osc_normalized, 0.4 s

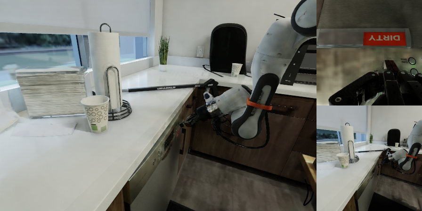R 634 -203 -101, 74 5 -67, -7 100 -1, 0. Camera 416 469 309, 44 -80 -40, -87 -49 3

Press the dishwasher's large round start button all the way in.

[0.055, 0.007, 0.009, 0.000, 0.000, 0.000, 0.99]
